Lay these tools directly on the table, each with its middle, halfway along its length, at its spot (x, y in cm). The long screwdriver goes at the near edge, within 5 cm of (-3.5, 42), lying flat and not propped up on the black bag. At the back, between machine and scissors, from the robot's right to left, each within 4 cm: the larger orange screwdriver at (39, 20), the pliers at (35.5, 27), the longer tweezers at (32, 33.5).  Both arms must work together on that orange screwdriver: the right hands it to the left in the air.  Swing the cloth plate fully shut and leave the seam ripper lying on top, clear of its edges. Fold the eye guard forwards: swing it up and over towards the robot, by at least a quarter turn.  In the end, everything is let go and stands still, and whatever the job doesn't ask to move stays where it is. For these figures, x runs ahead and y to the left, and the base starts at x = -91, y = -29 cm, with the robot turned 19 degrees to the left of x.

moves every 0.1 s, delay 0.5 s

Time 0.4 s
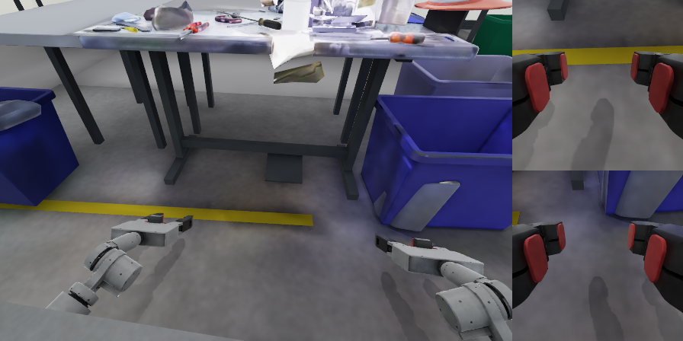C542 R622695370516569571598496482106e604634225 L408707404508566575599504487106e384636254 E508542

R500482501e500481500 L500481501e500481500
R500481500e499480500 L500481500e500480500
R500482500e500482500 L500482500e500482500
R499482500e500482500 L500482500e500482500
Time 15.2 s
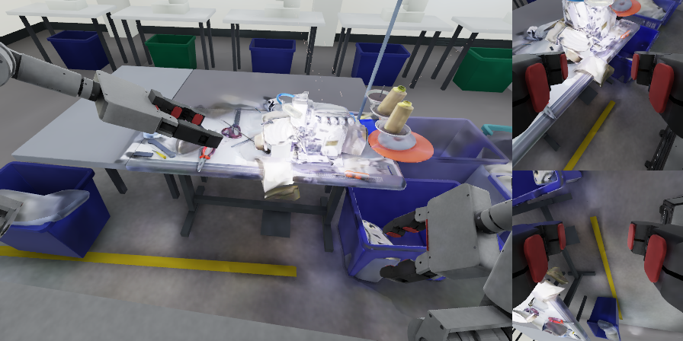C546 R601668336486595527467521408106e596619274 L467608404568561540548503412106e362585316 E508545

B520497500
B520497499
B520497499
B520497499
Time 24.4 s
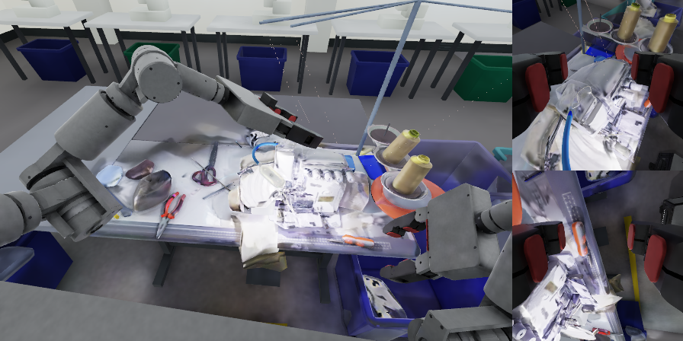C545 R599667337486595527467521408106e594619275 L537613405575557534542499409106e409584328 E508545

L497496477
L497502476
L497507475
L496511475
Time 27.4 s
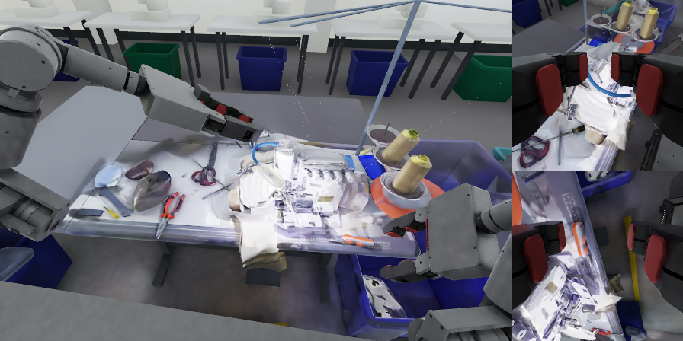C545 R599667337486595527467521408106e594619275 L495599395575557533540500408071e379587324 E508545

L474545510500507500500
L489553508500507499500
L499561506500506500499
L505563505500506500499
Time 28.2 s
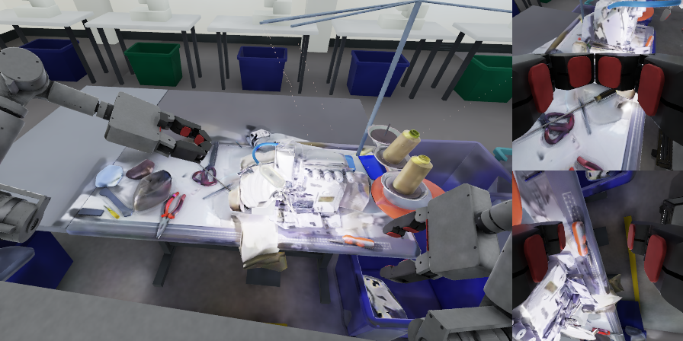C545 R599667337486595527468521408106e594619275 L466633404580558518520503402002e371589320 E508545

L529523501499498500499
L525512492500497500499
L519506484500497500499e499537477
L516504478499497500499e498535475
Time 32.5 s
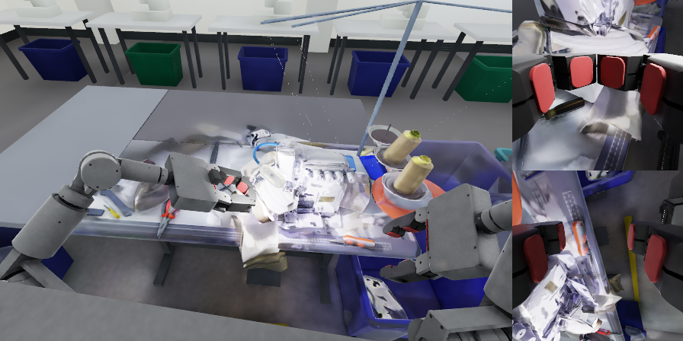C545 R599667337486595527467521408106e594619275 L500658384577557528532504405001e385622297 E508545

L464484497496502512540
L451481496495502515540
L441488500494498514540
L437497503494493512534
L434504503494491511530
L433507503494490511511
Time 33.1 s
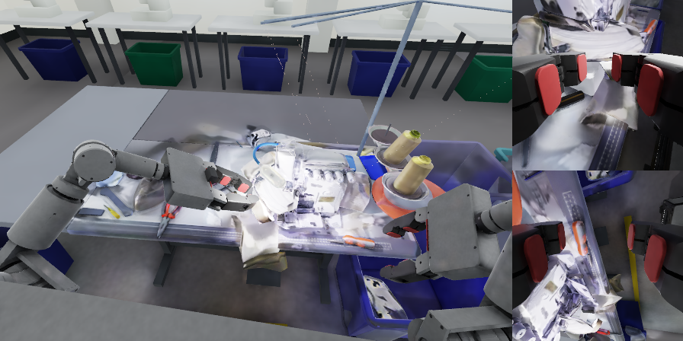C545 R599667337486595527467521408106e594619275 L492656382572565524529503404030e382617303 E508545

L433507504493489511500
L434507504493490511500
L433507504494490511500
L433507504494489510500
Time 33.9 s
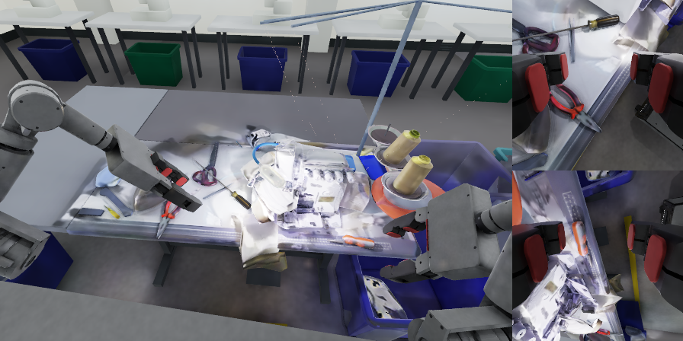C545 R599667337486595527467521408106e594619275 L439657384540589521549498413106e367598313 E508545

L433507504493489511500
L433506504493489510500
L436506505494490510500
L438508505495491510500
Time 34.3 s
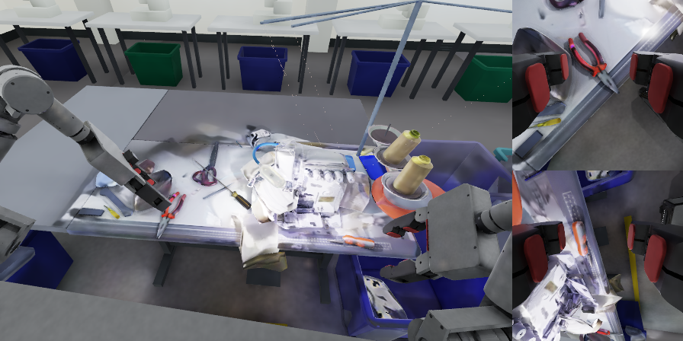C545 R599667337486595527467521408106e594619275 L411661385523596516563498422106e362590315 E508545

L454517504497494506500
L469525503498497503500
L481524501
L489518501
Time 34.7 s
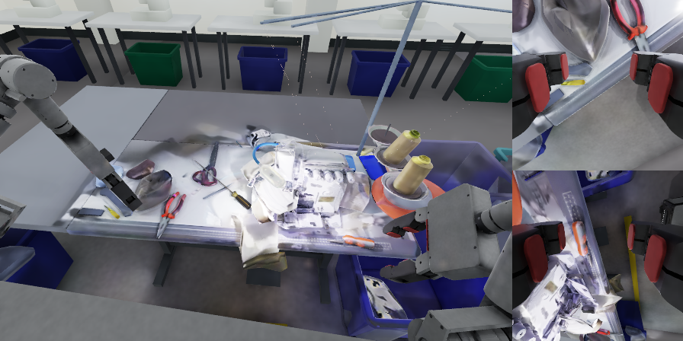C545 R599667337486595527467521408106e594619275 L383664386506599508574501433106e360583317 E508545

L496509501
L499502500
hold
hold
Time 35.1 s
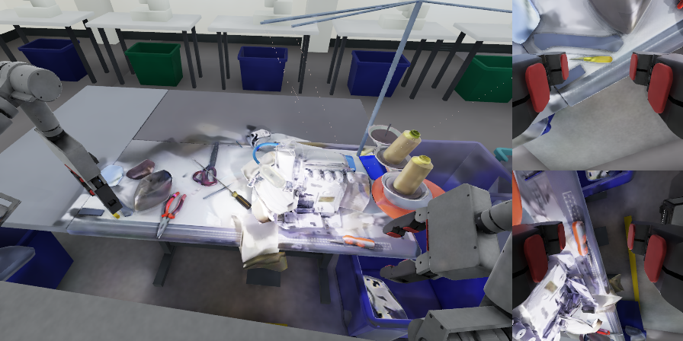C545 R599667337486595527467521408106e594619275 L368673387499600504578504438106e360581317 E508545

L501508501500500500460
L502516501499500499460
L501520501498500499460
L503520502498500500460
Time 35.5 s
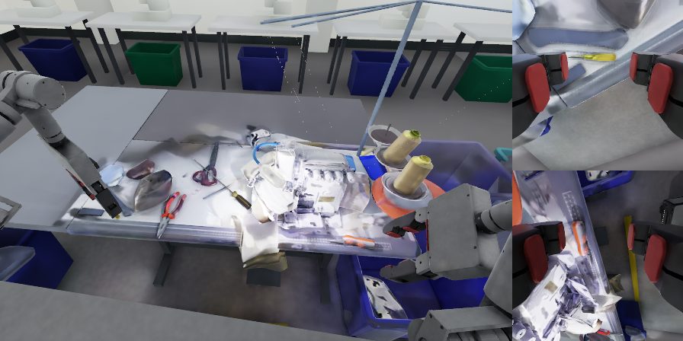C545 R599667337486595527467521408106e594619275 L367675387499600504578503437106e360582317 E508545

L503520501498500500481
L503520501498501499481
L502517501
L502514502
L501513501
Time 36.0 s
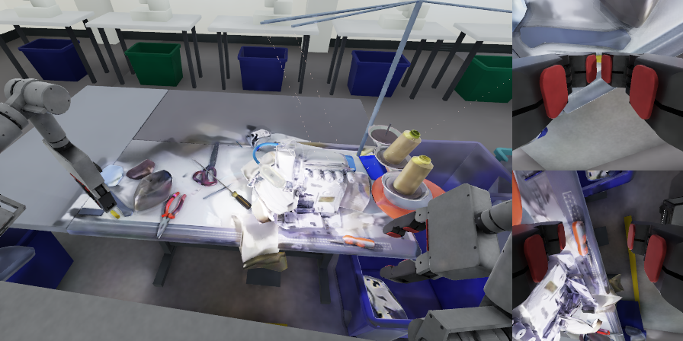C545 R599667337486595527467521408106e594619275 L367683388500600502578502438016e362583318 E508545

L500511500
L500506500
hold
hold
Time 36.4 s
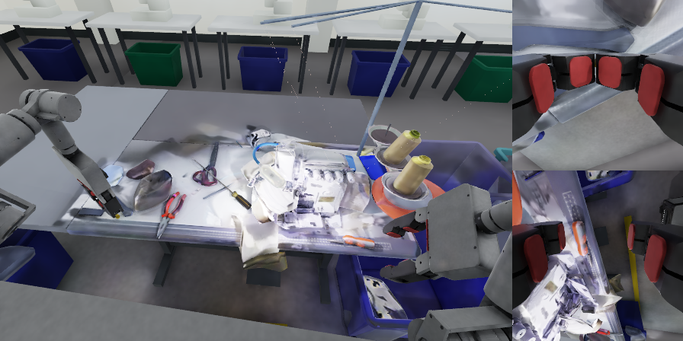C545 R599667337486595527467521408106e594619275 L368690388500600501578500437002e365584319 E508545

hold
hold
L500500500499499500499
L500501499
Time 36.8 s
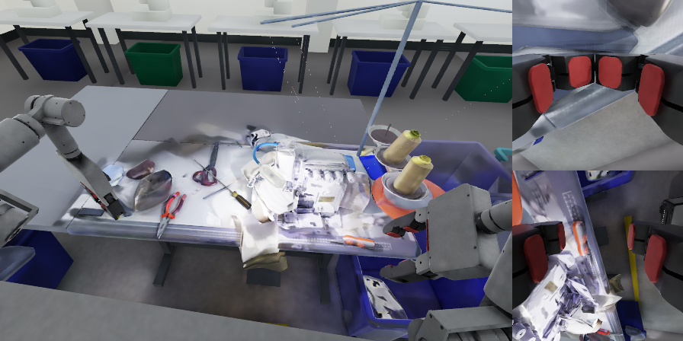C545 R599667337486595527467521408106e594619275 L369693388500600500578500437002e366585319 E508545

hold
L500502500
L500502500
hold
L495500503500500501499
L490500507
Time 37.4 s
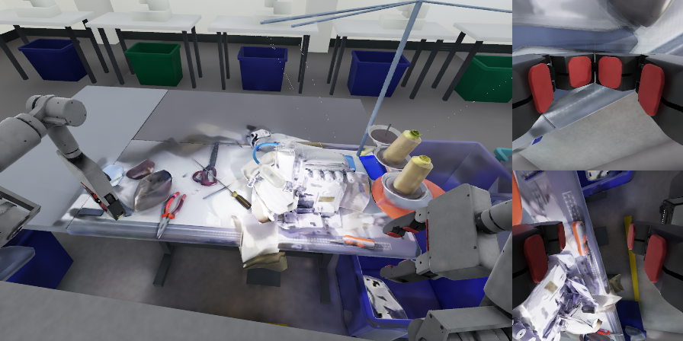C545 R599667337486595527467521408106e594619275 L369693388500600500578500437002e366585320 E508545

L489500508501500502500
L491499506e501499501
L491500506501500502500
L489500508502499503500
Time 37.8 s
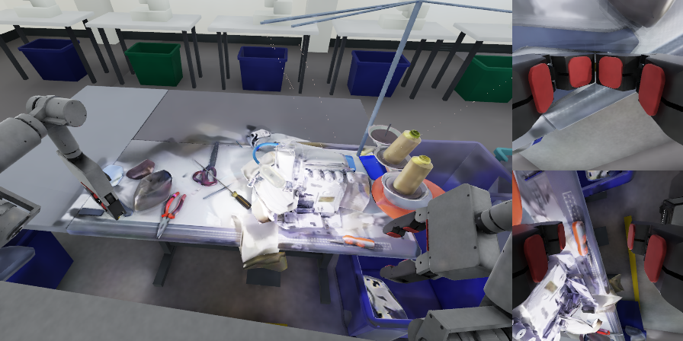C545 R599667337486595527467521408106e594619275 L368693389500600500578500437001e367584320 E508545

L489500509503499503500
L491500505
L490500505501500502500
L488500507501500503500
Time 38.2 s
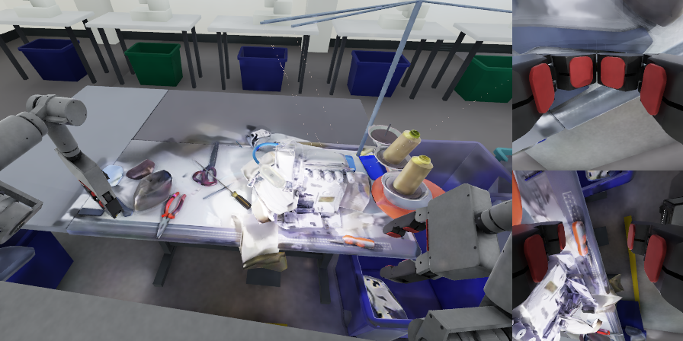C545 R599667337486595527467521408106e594619275 L364693392497600502578503437001e367583321 E508545

L487500508502500503500
L491500505
L490501504501500502500
L488500506501500503500
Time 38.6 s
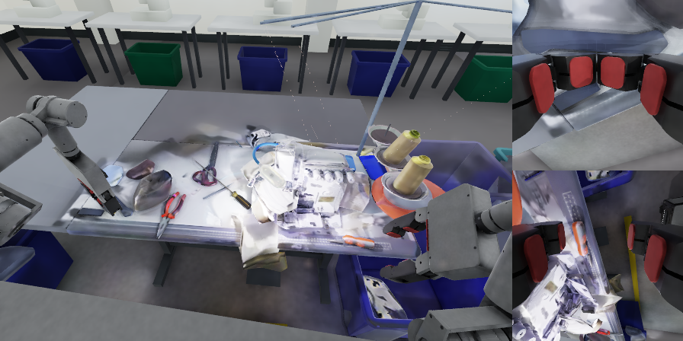C545 R599667337486595527467521408106e594619275 L360693395494600505578507437001e367584321 E508545

L486499506501499503500
L490499504
L490500504501500502500
L488501505502500502500e496502497
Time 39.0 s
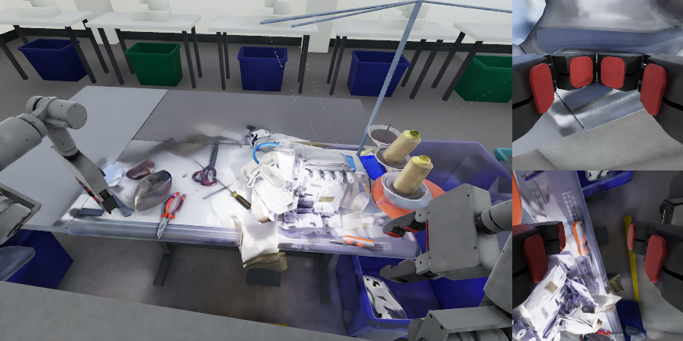C545 R599667337486595527467521408106e594619275 L356693398491599507577512437001e367583321 E508545

L487502504502500502500
L489501503
L489500503501500502500
L487499504501499503500
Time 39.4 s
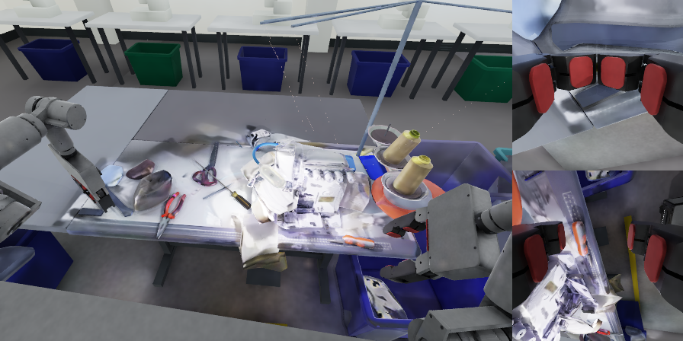C545 R599667337486595527467521408106e594619275 L351693400487599509577515438001e367582321 E508545

L486499504501499503500
L489499504
L489500504501500502500
L488500505502500502500
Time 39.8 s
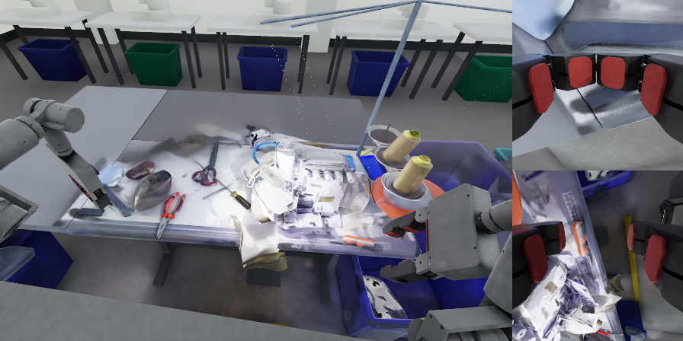C545 R599667337486595527467521408106e594619275 L347694402485598512576519438001e366583320 E508545

L486500505502500502500
L489501503
L489501503501499502500
L488500505501499503500
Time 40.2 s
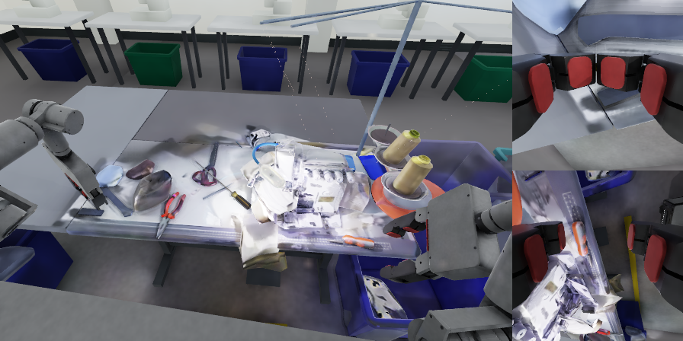C545 R599667337486595527467521408106e594619275 L341693404481597513576523439001e365583320 E508545

L487499505502500503500
L489499504
L489502503501500502500
L487501504501499502500
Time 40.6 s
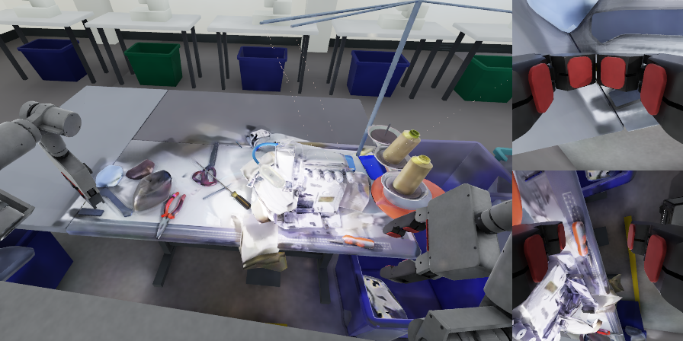C545 R599667337486595527467521408106e594619275 L337693406479596516575526439001e364583320 E508545

L486500505501499502500
L489499504501500502500
L490500503501500502500
L487500503501500503500
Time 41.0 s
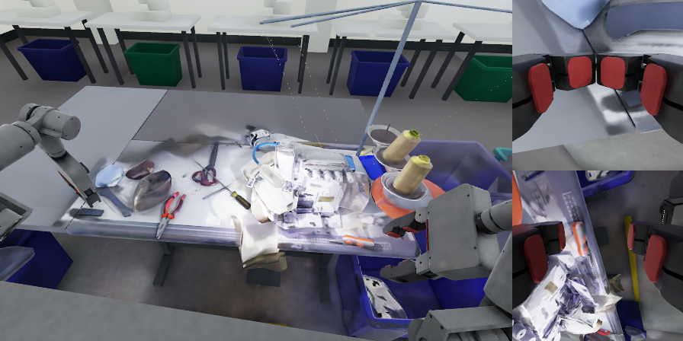C545 R599667337486595527467521408106e594619275 L332693408475595518574531440001e364583319 E508545

L486499505502500503500
L489500503
L495494500
L498488499
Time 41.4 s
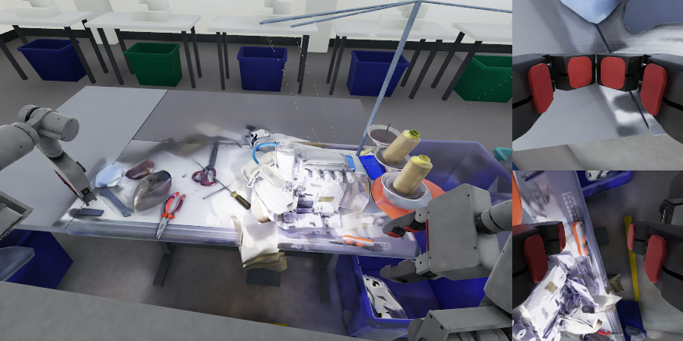C545 R599667337486595527467521408106e594619275 L327693411473594520573534440001e364583319 E508545

L498477495
L497467491
L496461489
L496459489
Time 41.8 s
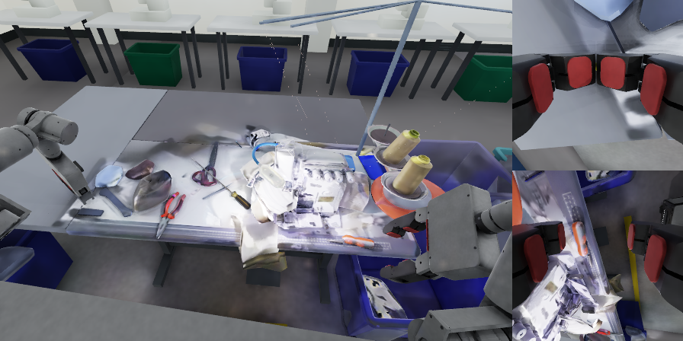C545 R599667337486595527467521408106e594619275 L323692412470593522571537441001e362583318 E508545

L497475494
L498493498
hold
L499501500
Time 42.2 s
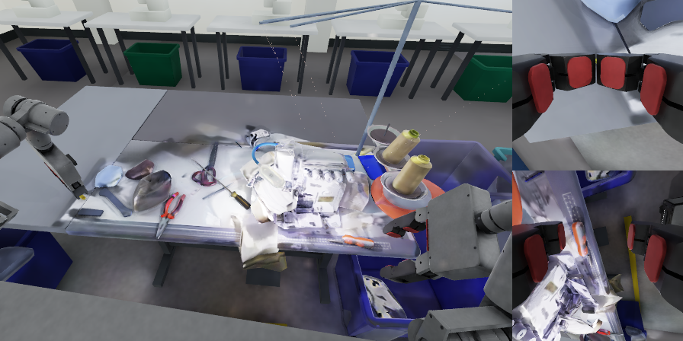C545 R599667337486595527467521408106e594619275 L323680410470593523571537440001e358581316 E508545

L500500500
hold
hold
hold
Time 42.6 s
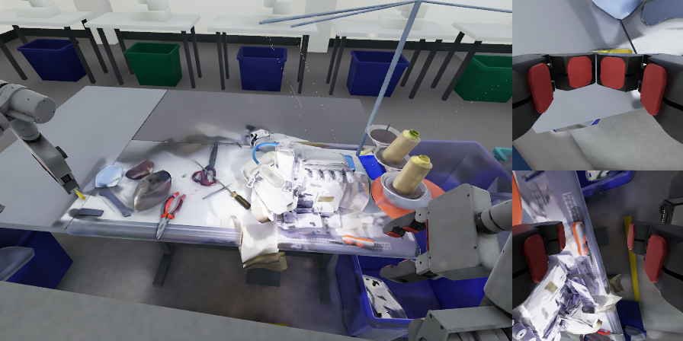C545 R599667337486595527467521408106e594619275 L322673409470593523571538441001e355579315 E508545

hold
hold
hold
hold
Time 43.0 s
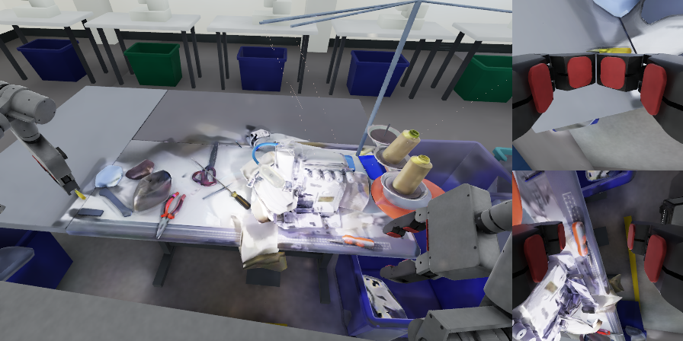C545 R599667337486595527467521408106e594619275 L322673408470593522572537441001e355580314 E508545

L500501500504494499540
L500502500507488497540
L499504497511478495540
L498504496515470493540
L499505495517467493540
L498505495518466493534
L497505495518465493537
L499505495518465492512
L499505496518466493500
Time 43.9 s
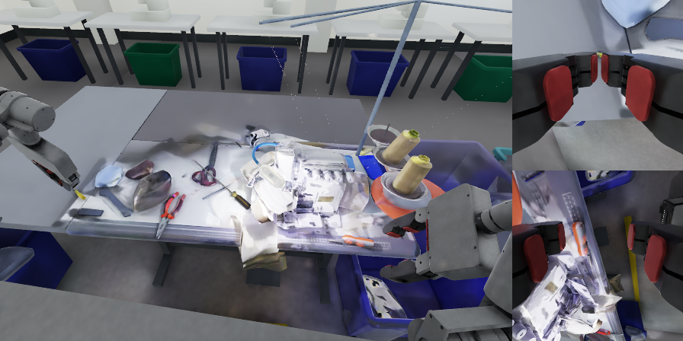C545 R599667337486595527467521408106e594619275 L323675408470591528588538472075e353586310 E508545

L499505496518467493500
L500504497515471494500
L500503498513475494500
L499502498509483496500
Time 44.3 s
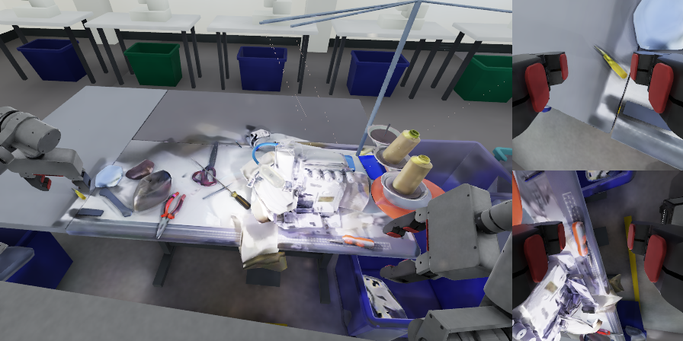C545 R599667337486595527467521408106e594619275 L322676407463586535592527530106e355598303 E508545

L499500499506489498500
L500500500503495499500
L500500500
hold
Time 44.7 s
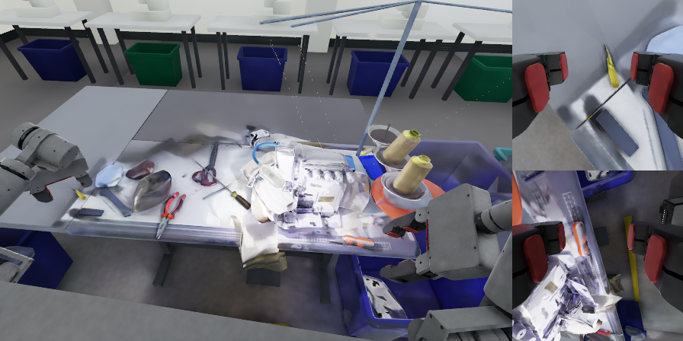C545 R599667337486595527467521408106e594619275 L322678406456582536571508570106e362607301 E508545

hold
hold
hold
L499508500
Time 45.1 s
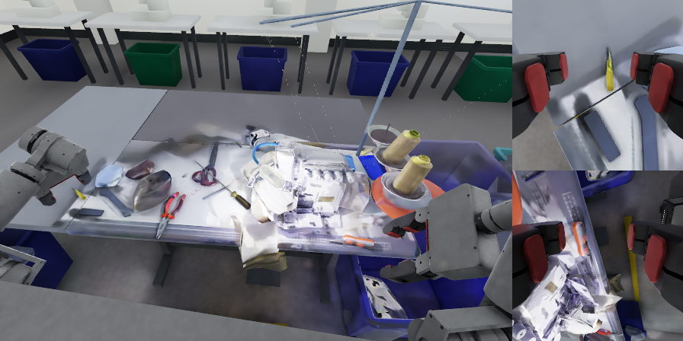C545 R599667337486595527467521408106e594619275 L322678405454581536564502577106e365610301 E508545

L498518499500499500500
L498519499
L498516500
L498512500
L500509499
L500504500
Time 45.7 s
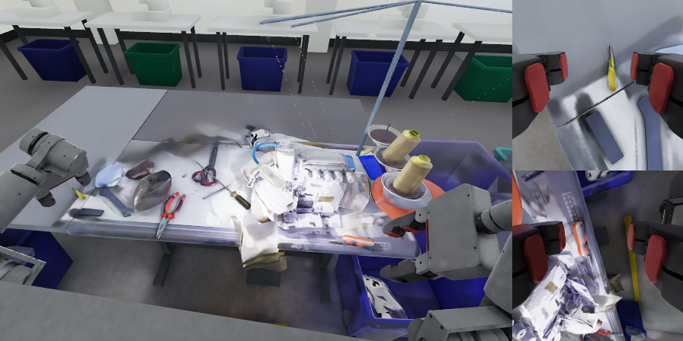C545 R599667337486595527467521408106e594619275 L321682404453581535563503577106e365611300 E508545

hold
hold
hold
hold
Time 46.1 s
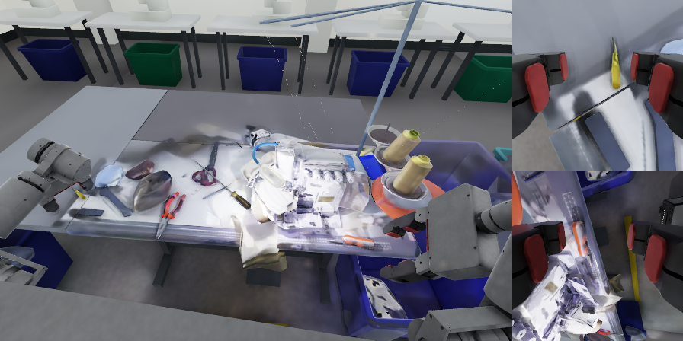C545 R599667337486595527467521408106e594619275 L321687404453581535563503577106e366612299 E508545

L500501499499499500500
hold
L501501500
hold
L500502500
L500500500
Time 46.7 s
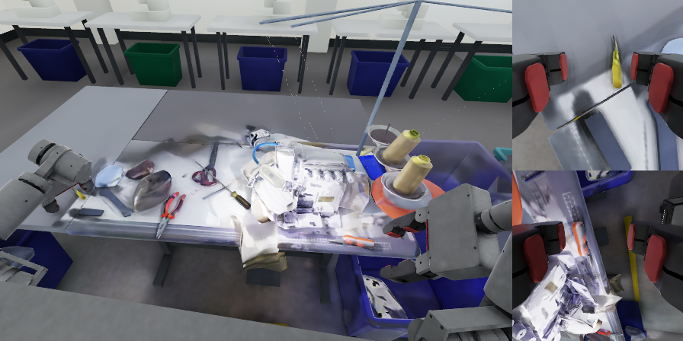C545 R599667337486595527467521408106e594619275 L320688404453581534563503578106e366612299 E508545

L500500500
hold
L500499499
L501498499
hold
L500501500500500500460
L500502500500500500460
L500502500500500500460
L500504500500500500460
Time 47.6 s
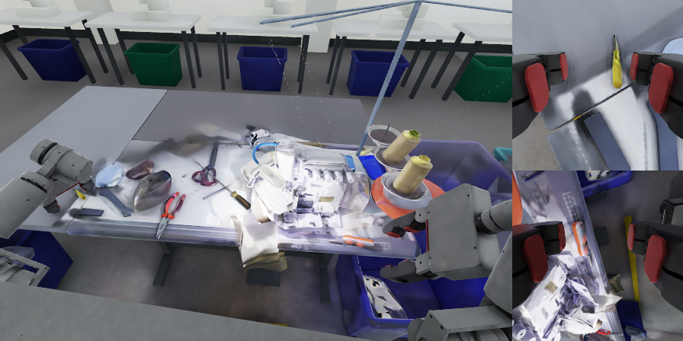C545 R599667337486595527467521408106e594619275 L321688404453581534562503578106e367612299 E508545

L500505500501500500493
L500506500501500500474
L500504499
hold
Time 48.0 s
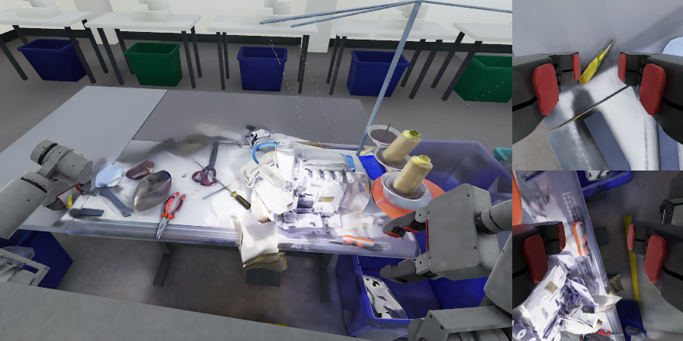C545 R599667337486595527467521408106e594619275 L321689404453581534562504578017e367612299 E508545

L500492500
L500484501
L500476501
L499472501
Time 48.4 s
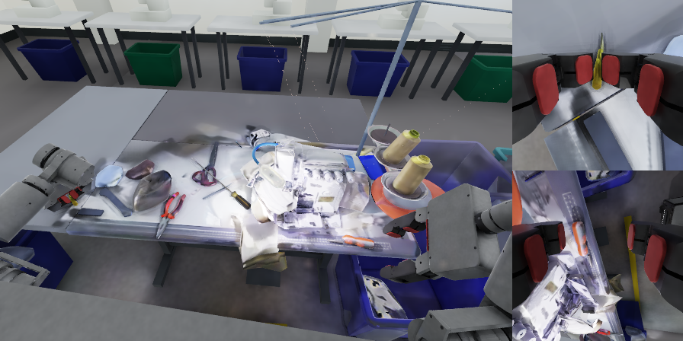C545 R599667337486595527467521408106e594619275 L321691404453581535563503578003e367613298 E508545

L499477501
L500484501
L500493500
L500498500
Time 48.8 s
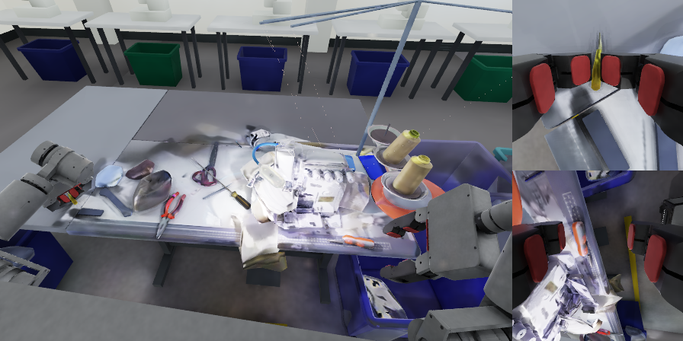C545 R599667337486595527467521408106e594619275 L321686404453581535562503578003e367612299 E508545

hold
hold
L510494500497507499498
L521488501494514498498
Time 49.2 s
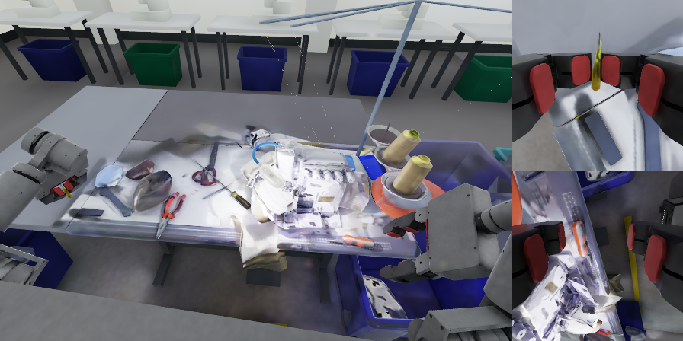C545 R599667337486595527467521408106e594619275 L321679405453581535562502578003e366610301 E508545

L537480502490523496498
L550474502487530494498
L557469503486534493498
L559469503486535493498
L560471501488534493498
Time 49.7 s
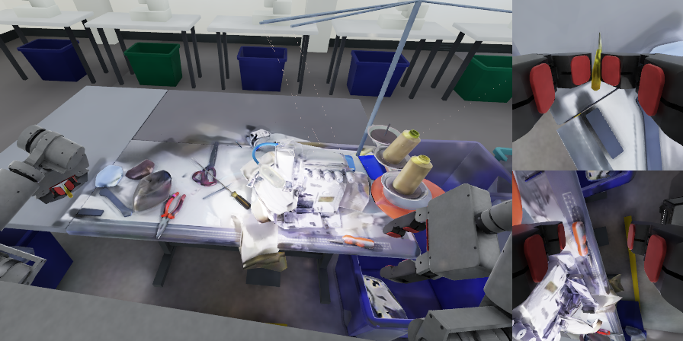C545 R599667337486595527467521408106e594619275 L325677405458583536570505571003e364607303 E508545

L561473500490533493498
L561477498493531494498
L562479497496530494498
L564484494500528493498
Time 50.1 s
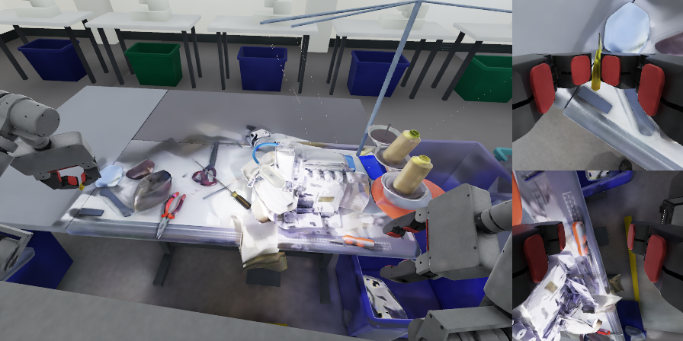C545 R599667337486595527467521408106e594619275 L348666406483593532595508529003e361595310 E508545

L564488491502526492498
L564493489504524492498
L565495487506523492498
L565498486507523491498
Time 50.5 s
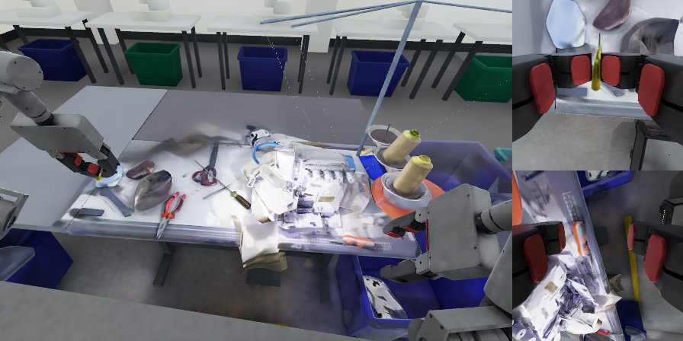C545 R599667337486595527467521408106e594619275 L373656405504597525598500482003e362584317 E508545

L565498486508522491498
L565497486508522491498
L566497486508523491498
L565497487508522491498e516517497
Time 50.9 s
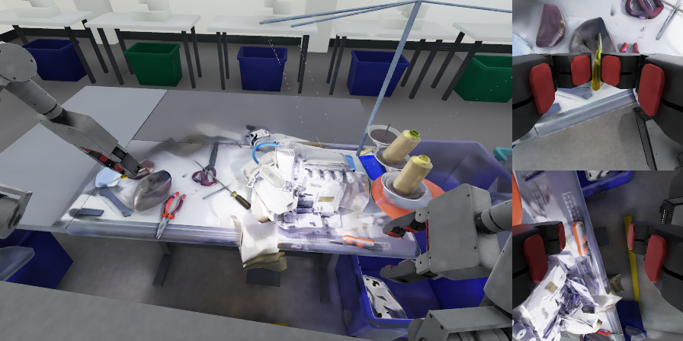C545 R599667337486595527467521408106e594619275 L400652401524594526585492448003e364586317 E508545

L566496487508522491498e518515500
L566497486507522491498
L565496486507522491498
L565496487508522491498
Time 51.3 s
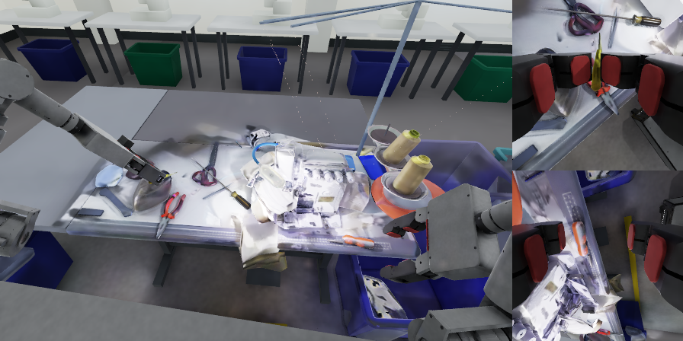C545 R599667337486595527467521408106e594619275 L427651395544586524562490422003e366595314 E508545

L566497487508522491498
L562498488506518492498
L557499489505515493498
L552502491503511494498
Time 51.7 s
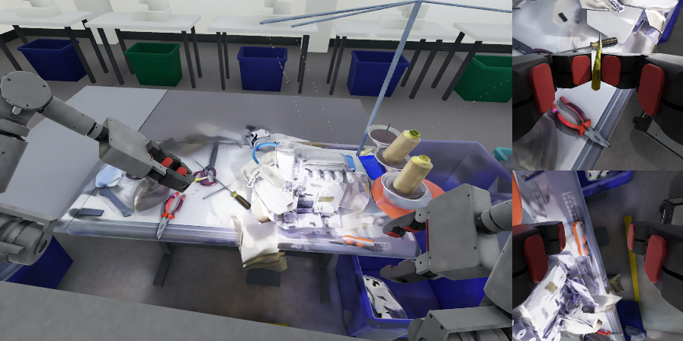C545 R599667337486595527467521408106e594619275 L454650390562577516532494406003e373599315 E508545

L549503492502508494498
L547505493501507495498
L546506493500506496498
L542505494500504497498
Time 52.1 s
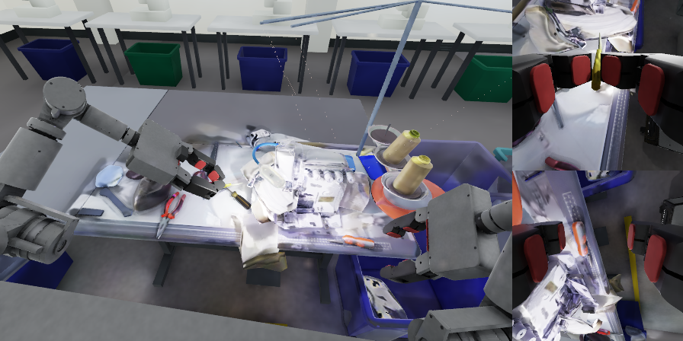C545 R599667337486595527467521408106e594619275 L480650385573568505505501400003e383600318 E508545

L537505495500503497498
L527506497
L519505498
L515505499
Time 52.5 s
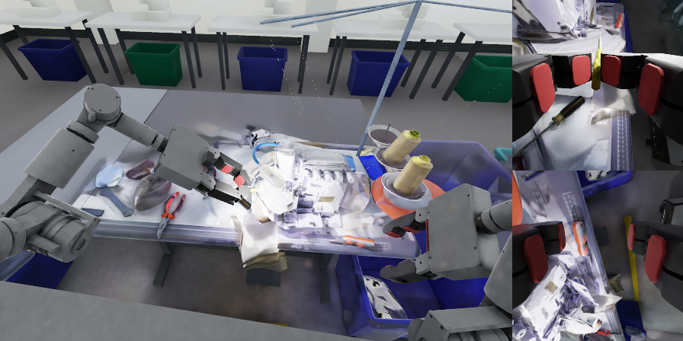C545 R599667337486595527467521408106e594619275 L500652382578563497495502400003e393600320 E508545

L514505499
L507503500
L502501500
hold
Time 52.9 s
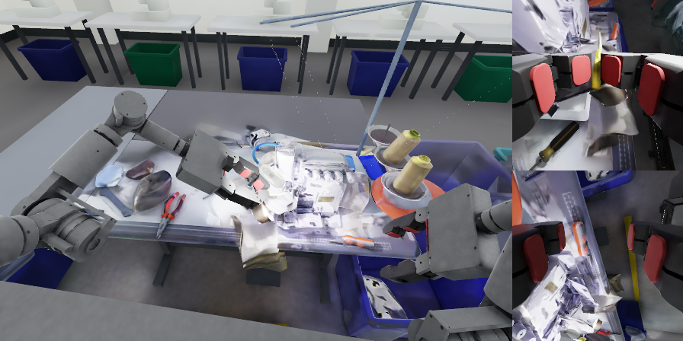C545 R599667337486595527467521408106e594619275 L512655380580560495492503400003e401599321 E508545

hold
R500502508 L499498500500501500540
R500504517 L498497500500501500540
R499505523 L493494501500500500540
